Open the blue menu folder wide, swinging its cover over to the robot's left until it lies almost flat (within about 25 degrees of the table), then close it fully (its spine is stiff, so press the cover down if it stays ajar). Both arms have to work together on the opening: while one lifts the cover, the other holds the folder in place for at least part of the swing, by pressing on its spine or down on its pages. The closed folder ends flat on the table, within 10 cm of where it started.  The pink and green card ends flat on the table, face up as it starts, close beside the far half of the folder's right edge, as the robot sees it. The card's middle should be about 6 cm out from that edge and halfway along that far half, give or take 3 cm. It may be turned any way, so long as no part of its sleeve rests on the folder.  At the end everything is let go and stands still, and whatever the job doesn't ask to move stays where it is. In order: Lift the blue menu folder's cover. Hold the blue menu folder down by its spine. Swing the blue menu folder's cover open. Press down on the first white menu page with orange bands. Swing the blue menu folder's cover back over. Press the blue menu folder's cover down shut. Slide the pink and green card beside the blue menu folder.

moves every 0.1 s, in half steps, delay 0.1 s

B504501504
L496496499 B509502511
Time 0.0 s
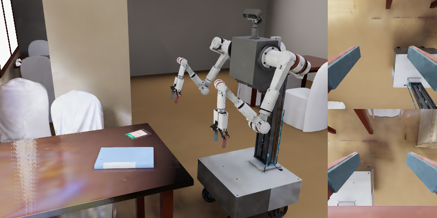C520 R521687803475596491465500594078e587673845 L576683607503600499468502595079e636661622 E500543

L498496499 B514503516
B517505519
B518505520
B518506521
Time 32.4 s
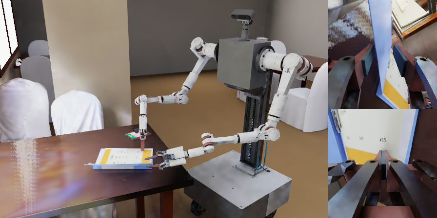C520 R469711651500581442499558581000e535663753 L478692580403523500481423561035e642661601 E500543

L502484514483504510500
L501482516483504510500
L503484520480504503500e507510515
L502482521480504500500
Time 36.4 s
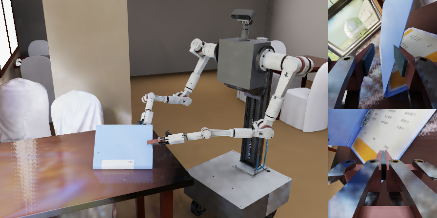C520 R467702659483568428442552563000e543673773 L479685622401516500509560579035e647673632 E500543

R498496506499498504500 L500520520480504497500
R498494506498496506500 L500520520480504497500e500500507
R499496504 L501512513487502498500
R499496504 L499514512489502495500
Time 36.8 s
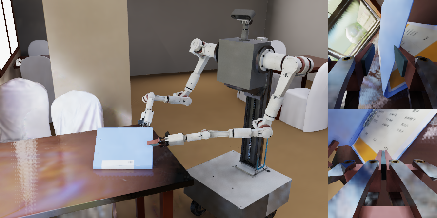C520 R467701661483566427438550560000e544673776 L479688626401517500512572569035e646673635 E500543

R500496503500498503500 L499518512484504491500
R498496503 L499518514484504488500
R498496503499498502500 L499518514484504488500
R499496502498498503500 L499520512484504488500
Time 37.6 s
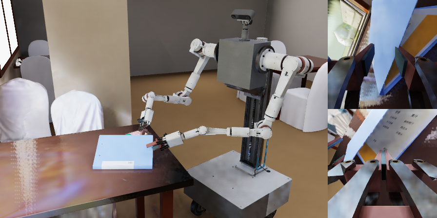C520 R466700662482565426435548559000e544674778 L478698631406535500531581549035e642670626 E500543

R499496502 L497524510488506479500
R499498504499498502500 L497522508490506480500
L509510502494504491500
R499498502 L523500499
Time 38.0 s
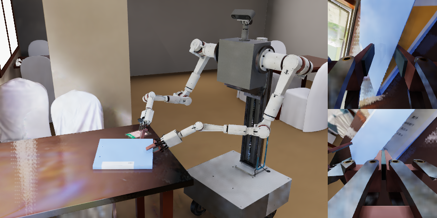C520 R467699662482564425433548557000e544674779 L479703633412548500544580542035e637666618 E500543

R499496502500498503500 L529502501
L516502502
R500496503 L516502499
R499496504499498502500 L524498498
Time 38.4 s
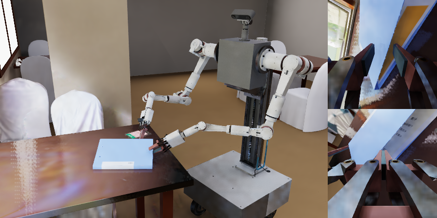C520 R466699663481564425432547557000e544674779 L483703633412548501544580541035e641667617 E500543

R498496503499498504500 L528500499
R498496503 L519500501e520510510
R494480518495490514500 L525484496e523510502
R490464535493482527500 L538466488
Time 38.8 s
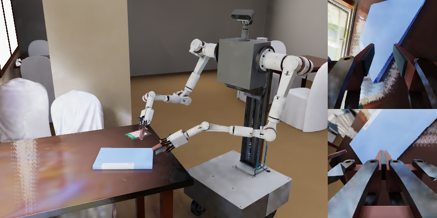C520 R466697664481562424429545554000e544674781 L488702633412548500544580540035e645669616 E500543

R489470539495486524500 L530464482507496500500
R490476535494488518500 L519468477513492499500
R490476530494488518500 L515468476514490501500
R489476532497490518500 L512468477514490501500
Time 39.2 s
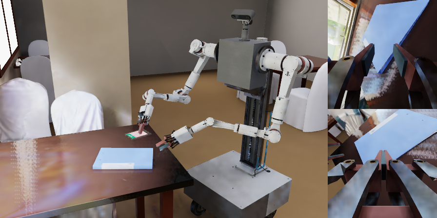C520 R464691671480555419416534543000e543675791 L494694629413548500543577547035e650670613 E500543

R491472533497490518500 L509468474517492500500
R487468535494488518500 L506466472517492500500
R487470538494488518500 L504468468514490501500
R487470538496488519500 L504466468514490501500
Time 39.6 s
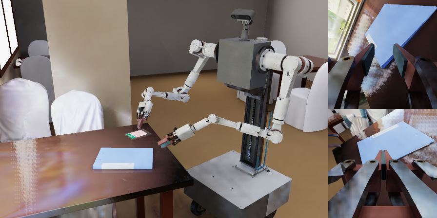C520 R462684678481549415409523534000e542674799 L496688623413549500539570559035e651670611 E500543

R492484521497494510500 L503482482507496500500
R496498505 L499494494
R500500500
hold
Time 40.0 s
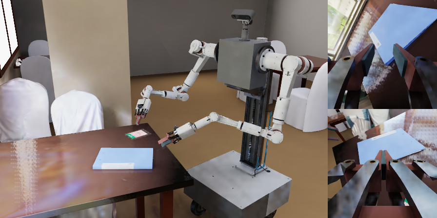C520 R460681682480546413406516530000e541673803 L496685620413549500537567564035e651669610 E500543

hold
R500504503e500500503
R501516513500496503500e503500510
R500530527500492503500e507500518
R499544539499492504500e512500524
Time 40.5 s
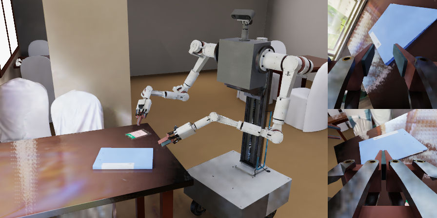C520 R461682683482545412405515527000e542673805 L496685620413549500537567564035e651669610 E500543

R493552550498492506500e516500532
R496560559498490506500e517498535
R491560566498492509500e520498537
R489558569497496510500e520496537
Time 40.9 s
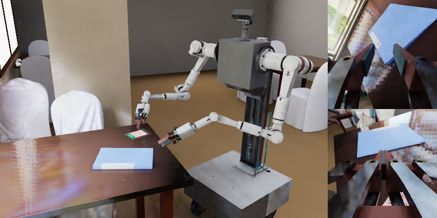C520 R460694694486543411402509520000e545673811 L496685620413549500537567564035e651669610 E500543

R488552571496498509500e520496537
R487546568496498509500e518496533
R488538561497500510500e514496528
R490528547498502506500e511496523
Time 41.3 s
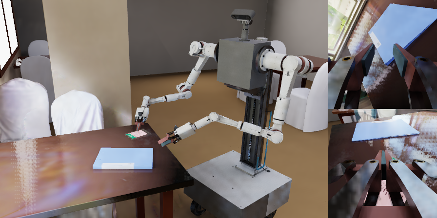C520 R457704708485538409401502517000e549673818 L496685620413549500537567564035e651669610 E500543

R494516528e506498512
R499508512e502498504
hold
hold
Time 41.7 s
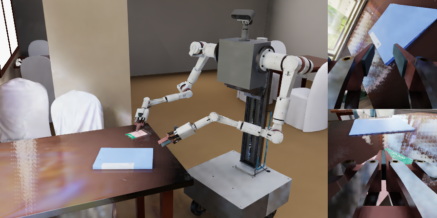C520 R456707713483537409402500518000e550672821 L496685620413549500537567564035e651669610 E500543

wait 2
R500502500499500502540
R498502499500498503540
R498504499500498500540
R500506500500500500538
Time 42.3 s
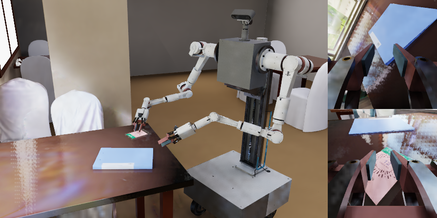C520 R456708714483537409402499518034e550672821 L496685620413549500537567564035e651669610 E500543

R500504500500500500524
R501504498500500500512
R498504499
R500504500
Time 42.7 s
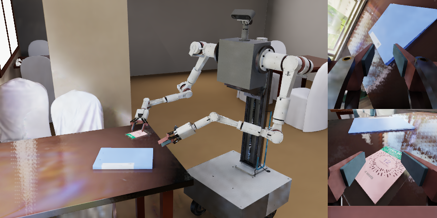C520 R456708714484538409402500518064e550672820 L496685620413549500537567564035e651669610 E500543

R500504500
R500504500500498500500
R500504497
R498504499
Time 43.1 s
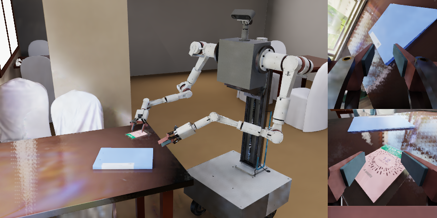C520 R455710714484538409401499517064e550672820 L496685620413549500537567564035e651669610 E500543

hold
R500504500
R501504498
R500504500
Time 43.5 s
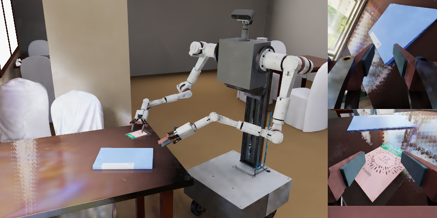C520 R455710714484538409401499517064e549672820 L496685620413549500537567564035e651669610 E500543

R498504499
R498504499
R500504500
R500506500
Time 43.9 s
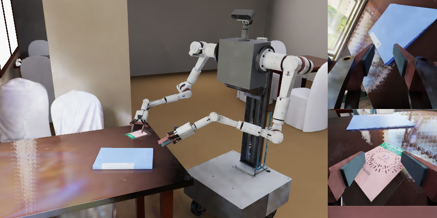C520 R455711714484538409401499517064e549672820 L496685620413549500537567564035e651669610 E500543

R500504500
R500504500
R501506498
R501504498
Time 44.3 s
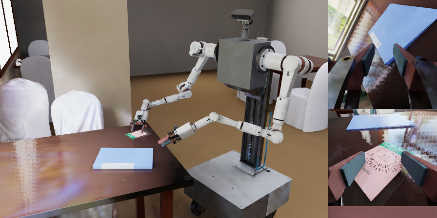C520 R455712714484538409401500517064e549672819 L496685620413549500537567564035e651669610 E500543

R500504500
R500500500
R500500500
hold
